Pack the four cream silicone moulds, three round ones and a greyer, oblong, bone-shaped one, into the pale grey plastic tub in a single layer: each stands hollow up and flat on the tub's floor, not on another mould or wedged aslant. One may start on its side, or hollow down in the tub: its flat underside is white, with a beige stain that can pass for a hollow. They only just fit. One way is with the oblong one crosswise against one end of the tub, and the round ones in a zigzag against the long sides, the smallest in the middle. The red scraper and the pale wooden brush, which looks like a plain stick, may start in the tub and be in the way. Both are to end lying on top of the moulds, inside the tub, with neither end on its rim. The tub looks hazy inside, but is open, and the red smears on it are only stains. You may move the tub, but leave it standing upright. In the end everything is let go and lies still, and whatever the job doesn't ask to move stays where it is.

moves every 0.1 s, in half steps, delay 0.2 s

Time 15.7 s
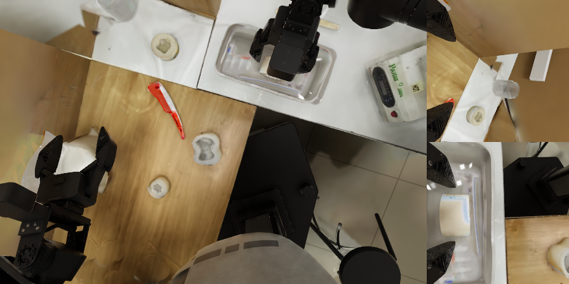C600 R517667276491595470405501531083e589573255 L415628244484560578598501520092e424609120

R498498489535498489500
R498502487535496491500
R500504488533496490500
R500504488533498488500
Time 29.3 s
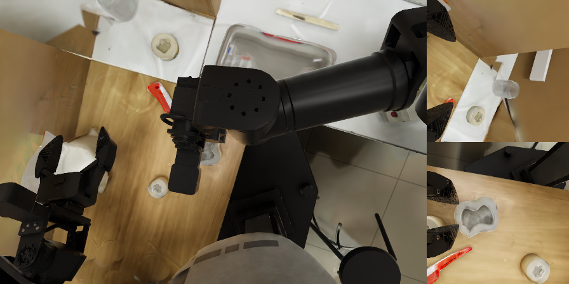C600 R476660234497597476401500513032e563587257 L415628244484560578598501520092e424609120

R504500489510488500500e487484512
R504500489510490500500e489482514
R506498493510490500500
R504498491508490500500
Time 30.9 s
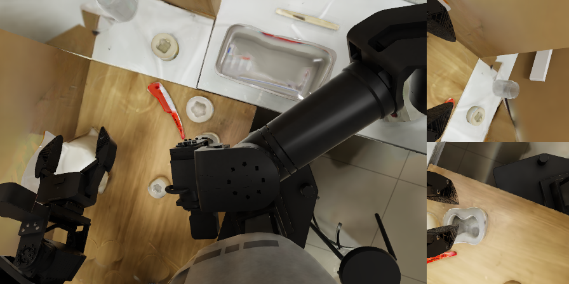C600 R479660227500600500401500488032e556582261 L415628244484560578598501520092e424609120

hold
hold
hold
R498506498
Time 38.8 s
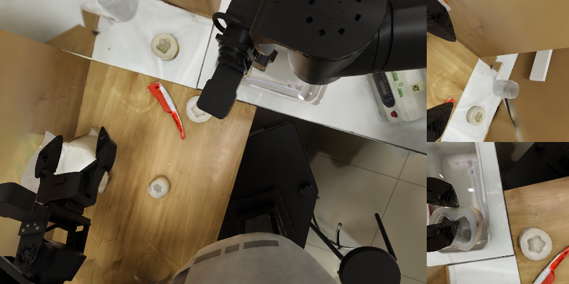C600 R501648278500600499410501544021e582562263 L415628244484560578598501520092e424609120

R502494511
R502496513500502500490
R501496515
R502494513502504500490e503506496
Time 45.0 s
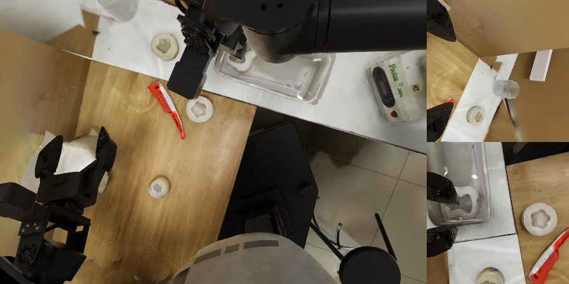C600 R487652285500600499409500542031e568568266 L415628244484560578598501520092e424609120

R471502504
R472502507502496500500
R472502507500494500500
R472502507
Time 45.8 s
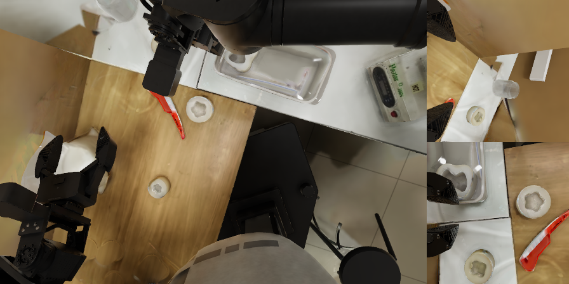C600 R475653287500600499407500537031e557570267 L415628244484560578598501520092e424609120

R472508507
R472508507500496498500
R472508507
R472506507500496500500
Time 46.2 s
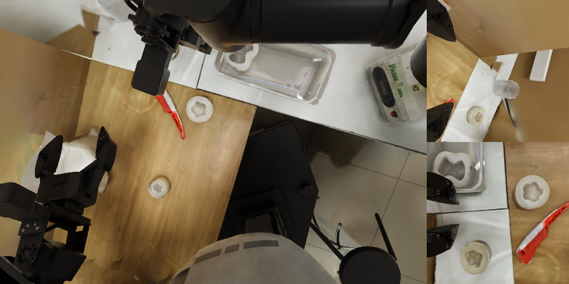C600 R469654287499600499406500534031e551570267 L415628244484560578598501520092e424609120

R474506505
R476506505500496500500
R483506503
R485506503
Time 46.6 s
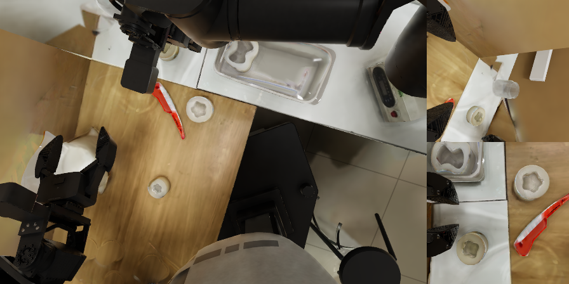C600 R464655288500600499405500531031e545571266 L415628244484560578598501520092e424609120

R485506503500498500500
R483506503
R485506505502498500500
R487504503
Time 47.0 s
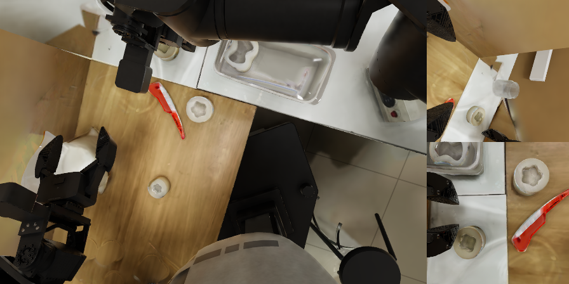C600 R460657289500600499404500529031e541571265 L415628244484560578598501520092e424609120

R489504504500496498500
R489504504
R489502502
R491502502
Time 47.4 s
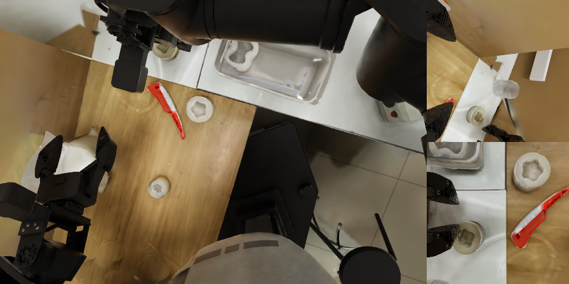C600 R458658289500600499404500527031e538571265 L415628244484560578598501520092e424609120

R491502502
R491504502500498500500
R491504502
R491502502
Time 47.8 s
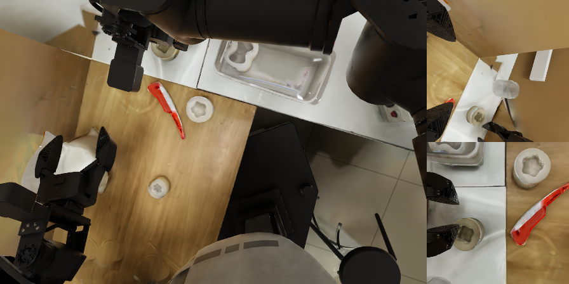C600 R456658289500600499404500527031e535571264 L415628244484560578598501520092e424609120

R491502502
R491502502502498500500
R491502502
R491502502
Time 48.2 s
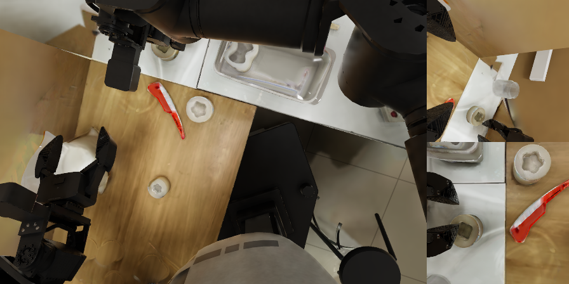C600 R454659290500600499403500526031e533571263 L415628244484560578598501520092e424609120

R493502503500498500500
R497502504
hold
hold
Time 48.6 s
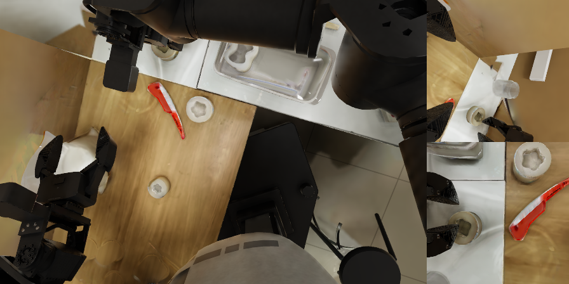C600 R453659290500600499403500525031e531571263 L415628244484560578598501520092e424609120

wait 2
R498506500
R496512499
R498516498
R500516498
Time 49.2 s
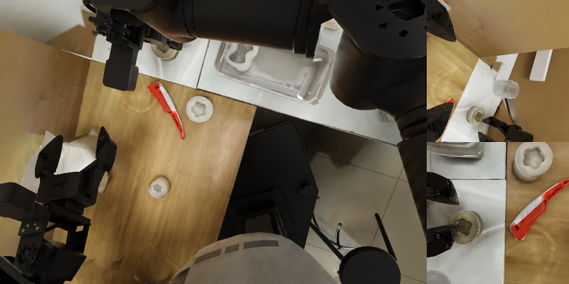C600 R452660290500600500403500525031e531571263 L415628244484560578598501520092e424609120

R500514500
R500514500
R502514498
R502512498
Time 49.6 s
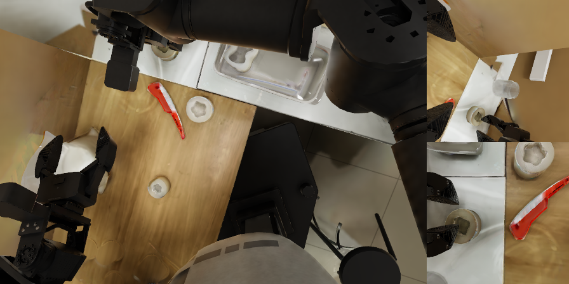C600 R452662290500600500403500525031e529572262 L415628244484560578598501520092e424609120

R500512498
R500512498
R502512498
R502512498
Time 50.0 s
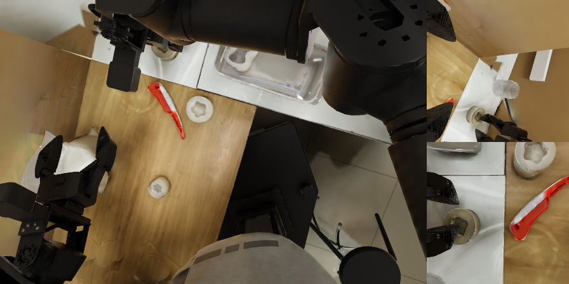C600 R452664290500600500403500525031e529573261 L415628244484560578598501520092e424609120

R502512498
R502512498
R502512500
R502512500
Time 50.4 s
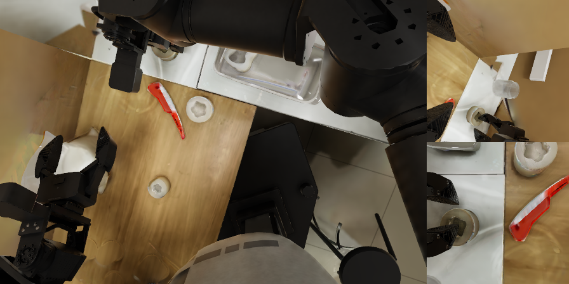C600 R452666290500600500403500525031e528573261 L415628244484560578598501520092e424609120

R502510498
R502506498500500500469
R500504498500498500469
R500502498500498500479
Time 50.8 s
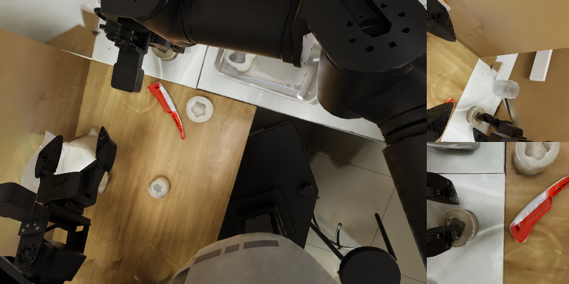C600 R452667290500600499403500525026e528574260 L415628244484560578598501520092e424609120

R502502498500500500483
R502502498500500500483
R500502498500500500483
hold
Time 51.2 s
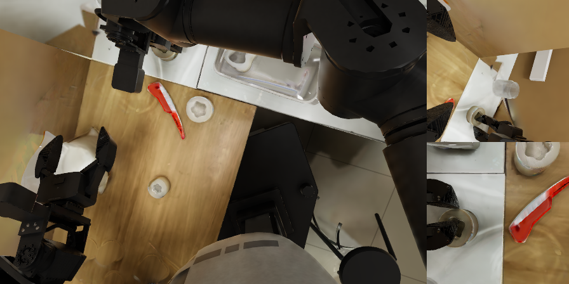C600 R452667290499600500403500524018e528574260 L415628244484560578598501520092e424609120

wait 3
R500484500
R500466500
R523436497
R546414493502498502490
R563416490
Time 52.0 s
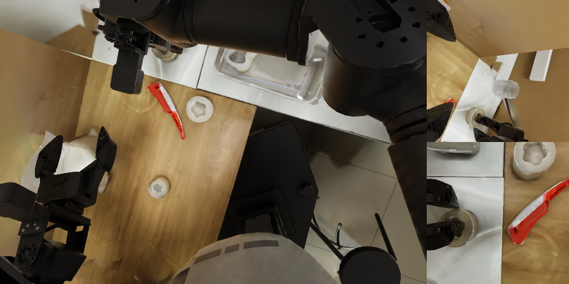C600 R454664289500600499403501524018e531573262 L415628244484560578598501520092e424609120

R566422485502496502490
R551450490
R530474494
R524486495500498500490
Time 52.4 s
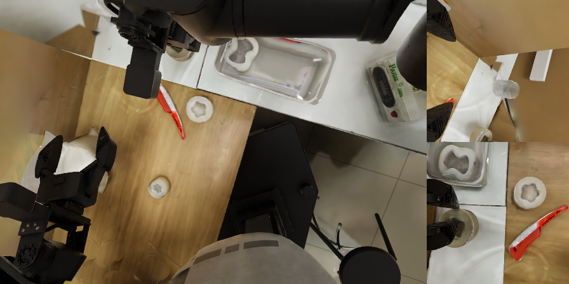C600 R467650286500600500403500523018e548568267 L415628244484560578598501520092e424609120

R525488497
R525486497
R525486497
R525486497500498502490
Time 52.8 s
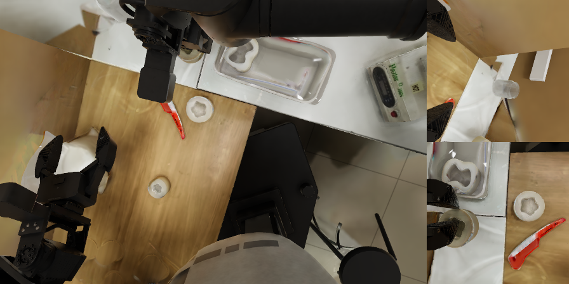C600 R472648285500600500402500522018e555567268 L415628244484560578598501520092e424609120

R515490499
R515492499
R519494496
R527496497
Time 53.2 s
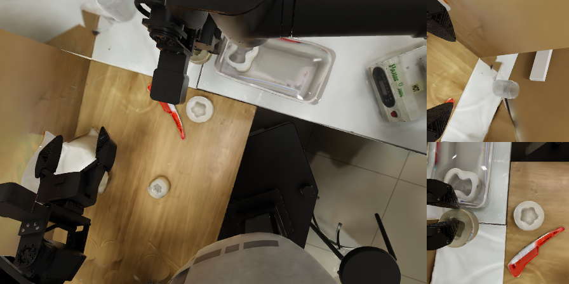C600 R477646284500600499402500521018e561566268 L415628244484560578598501520092e424609120

R527496495502498500490
R527496495
R526498495
R526498495
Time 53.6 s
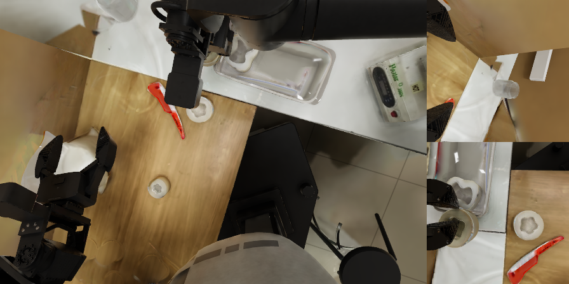C600 R483646283500600500402500520018e566566267 L415628244484560578598501520092e424609120

R517498497
R517498497
R523498497500498500490
R527498497
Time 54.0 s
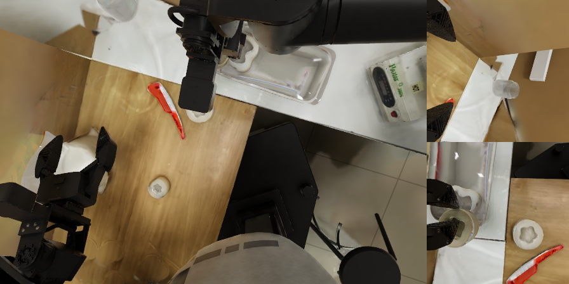C600 R487646281500600500402500520018e571565266 L415628244484560578598501520092e424609120

R527498495
R527498495
R527498495500498500490
R526496495
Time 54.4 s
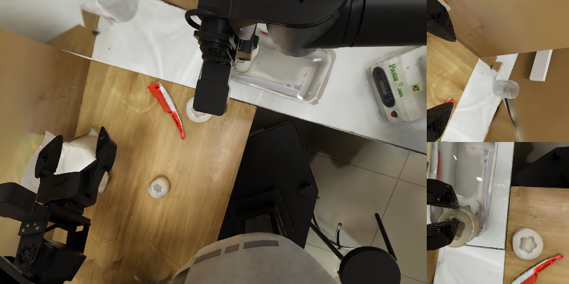C600 R494646280500600499402500519018e576564265 L415628244484560578598501520092e424609120

R517496497
R517498497502498502490
R522498494
R530498494
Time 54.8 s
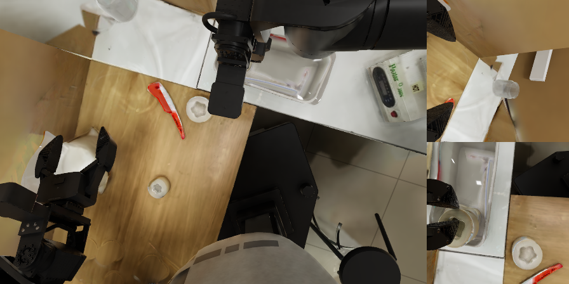C600 R498646279500600499402500518018e580564263 L415628244484560578598501520092e424609120

R527498495500498500490
R527498495
R526498495
R524498495
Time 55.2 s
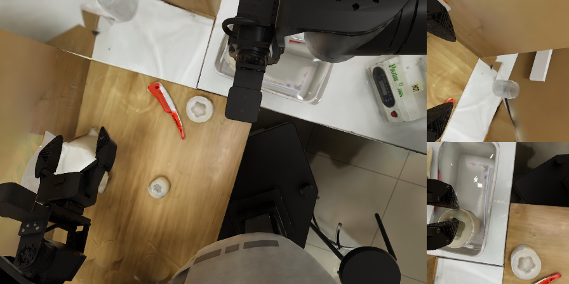C600 R503646278500600499402500517018e586563261 L415628244484560578598501520092e424609120

R517498497500498500490
R515498497
R517498497
R517498497
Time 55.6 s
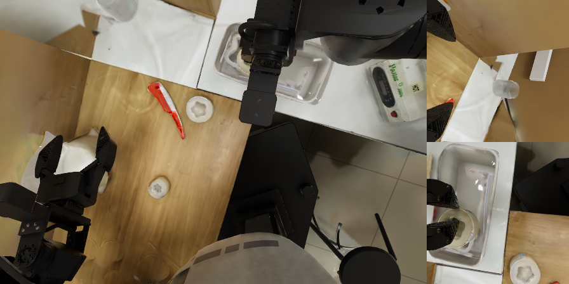C600 R508646277500600499401500517018e590562259 L415628244484560578598501520092e424609120

R515498499
R513498498502498500490
R513498498
R511498498
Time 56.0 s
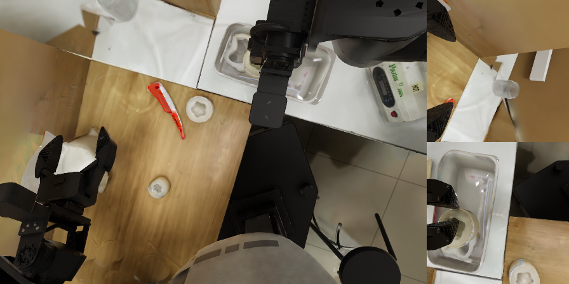C600 R511646276500600499401500516018e593561258 L415628244484560578598501520092e424609120

R510498500
R508498500
R508498500
R506498499
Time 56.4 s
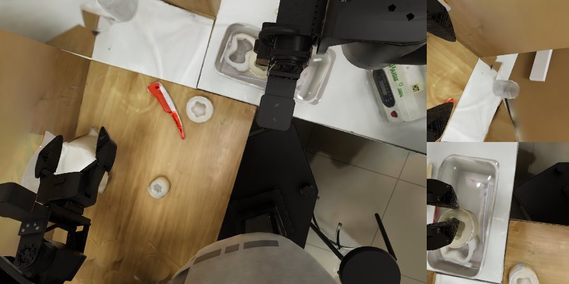C600 R514646275500600500401500516018e595560256 L415628244484560578598501520092e424609120

R508498500
R508498500
R508498500500498500490
R506498499
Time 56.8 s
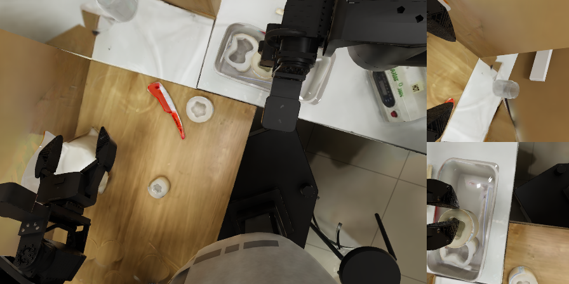C600 R516647275500600500401500516018e596560256 L415628244484560578598501520092e424609120

R506498499
R508496500
R508498500
R504498501
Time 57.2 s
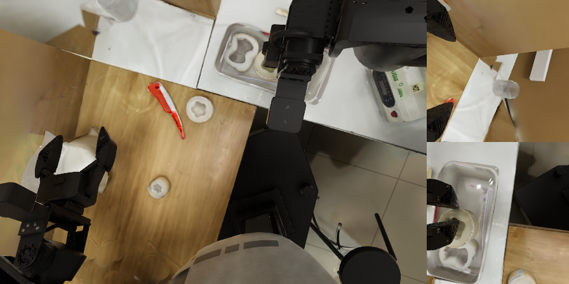C600 R517647274500600499401501515018e598560255 L415628244484560578598501520092e424609120

hold
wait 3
R497510504
R495522505
R498522502
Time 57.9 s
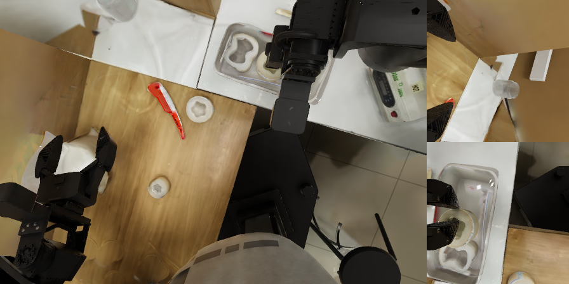C600 R518647274500600500401500515018e598560254 L415628244484560578598501520092e424609120

R500522498
R500526500
R500532498
R500530498
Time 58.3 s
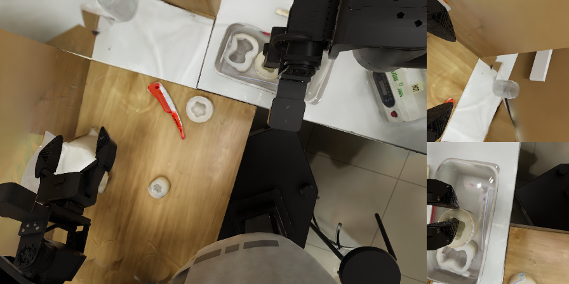C600 R517651275500600500401500515018e597561255 L415628244484560578598501520092e424609120

R502528498
R502524500
R500522500
R500520500
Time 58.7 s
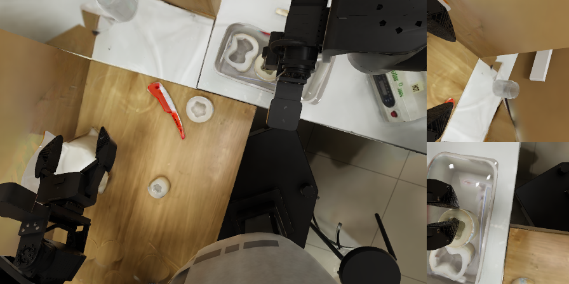C600 R517656275500600500401500515018e596563255 L415628244484560578598501520092e424609120

R500520498
R500518498
R498516498
R496514499
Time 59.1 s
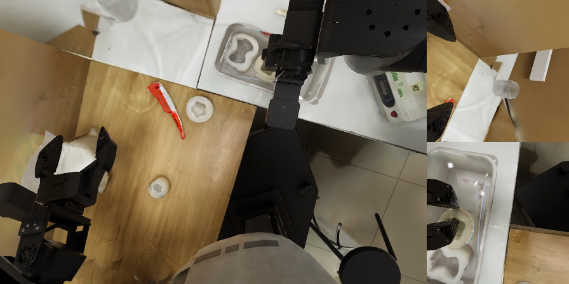C600 R517660275500600500401500515018e595564255 L415628244484560578598501520092e424609120

R496512499
R496510499
R498510502
R496510501
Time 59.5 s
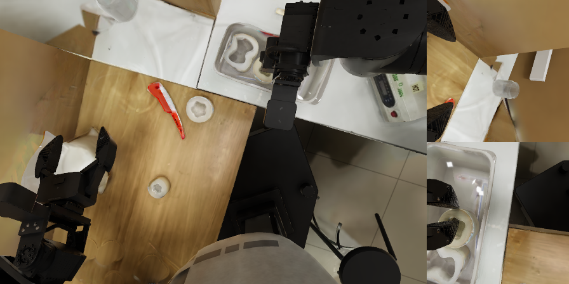C600 R517663275500600500401500515018e594565255 L415628244484560578598501520092e424609120

R496510499
R496508499e499512496
R496508499
R492506498
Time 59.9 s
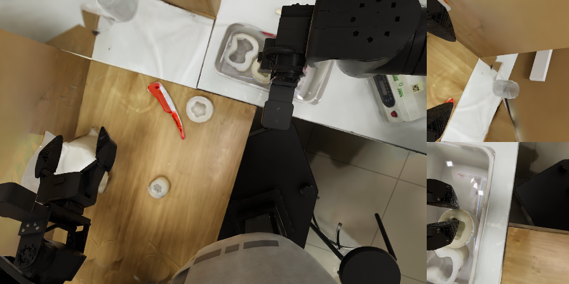C600 R516664275500600500401500515018e593566256 L415628244484560578598501520092e424609120

R492506498
R494506501
R494506501
R494506501
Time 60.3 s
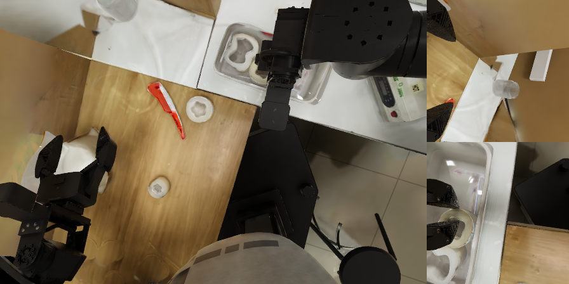C600 R515665274500600500401500515018e592568256 L415628244484560578598501520092e424609120

R496504501
hold
hold
hold
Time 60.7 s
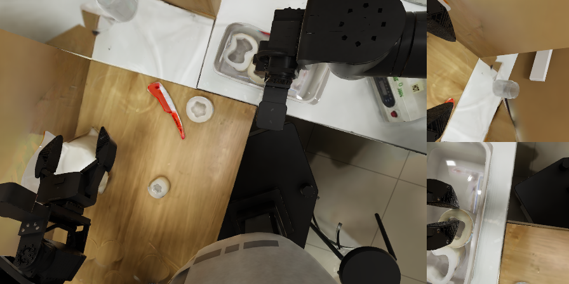C600 R514666274500600500401500515018e591569256 L415628244484560578598501520092e424609120

R500502500500502500514
R500502500500502500511
R500502500500502500509
hold
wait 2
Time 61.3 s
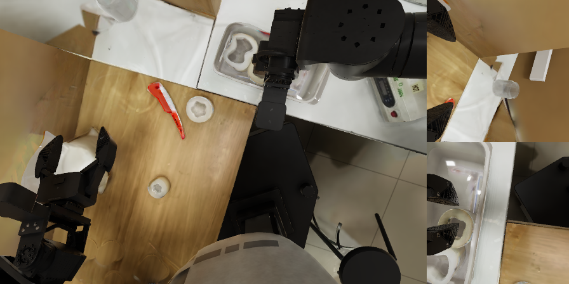C600 R514666274500600500401500516028e592569256 L415628244484560578598501520092e424609120

hold
R500464500
R500428500
R471422480497500504540
R446436452493502503540
R453466452493500503531
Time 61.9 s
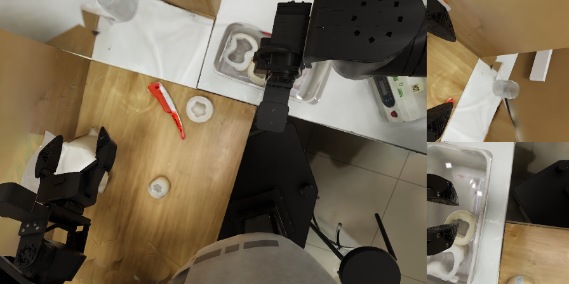C600 R513658273500600499401501516032e592567256 L415628244484560578598501520092e424609120

R467486471497498504513
R480498480498500502500
R479500475496500501500
R480500476
